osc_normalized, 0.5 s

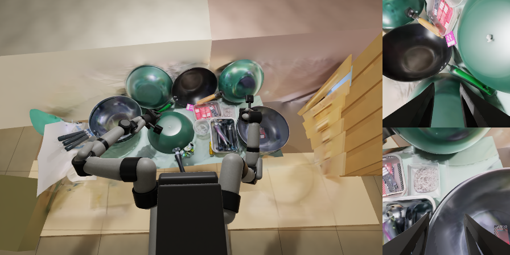R 514 -357 186, 59 -6 -80, -8 -100 1, 43. L 481 159 220, 55 -61 -58, -39 43 -81, 32. Camera -157 -1 1313, 46 -2 -89, -2 -100 1

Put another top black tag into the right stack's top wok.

[0.237, 0.365, -0.075, 0.005, -0.019, 0.107, 0.05, 0.000, 0.000, 0.000, 0.000, 0.000, 0.000, 0.29]
